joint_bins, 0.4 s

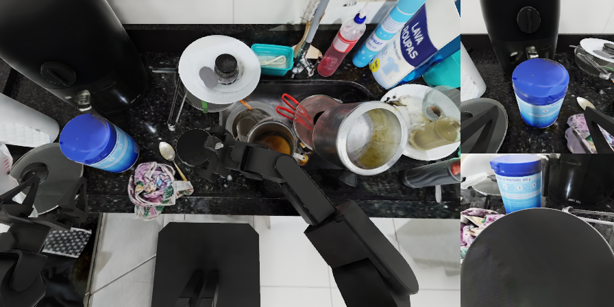R joints -33 35 49 -86 -43 39 15, 429 -52 100, 26 90 -35, 96 -27 1, 92. L joints -9 -33 -25 140 6 40 -51, 331 224 201, 94 -1 -34, -1 -100 0, 99. Camera 283 -146 624, 26 2 -97, 1 -100 -1

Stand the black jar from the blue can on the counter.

130 126 128 134 134 130 122 205 128 128 128 128 128 128 128 253
